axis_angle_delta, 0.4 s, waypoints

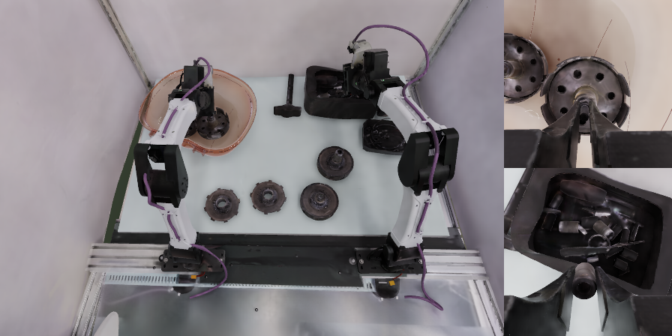R 569 -215 181, 81 18 -56, 24 -97 4, 24. L 488 273 157, 65 -4 -76, -5 -100 2, 9. Camera -156 64 950, 46 6 -88, 2 -100 -6

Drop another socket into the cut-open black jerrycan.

right position: 7.2 -2.5 -0.3; rotation: 0.30 -0.50 -0.81 9.0; gripper: 0.0
left position: 0.3 0.2 -5.5; rotation: 0.58 -0.60 -0.56 1.8; gripper: 0.0
